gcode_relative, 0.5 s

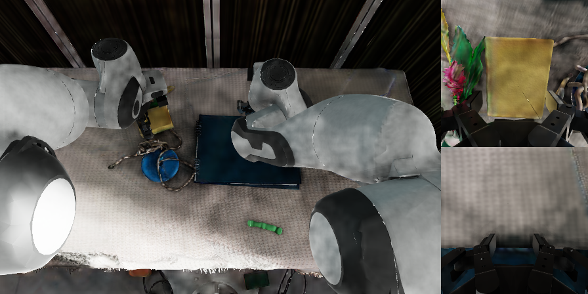R 652 -74 22, 26 1 -97, 7 -100 1, 51. L 584 258 24, -1 0 -100, -89 -45 1, 85. Camera 201 4 851, 37 3 -93, 9 -100 1

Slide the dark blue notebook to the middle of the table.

T1 G91 G1 X1.0 Y0.3 Z0.9 A0.2 B-0.2 C0.0 S51.0
T2 G91 G1 X0.2 Y0.0 Z0.5
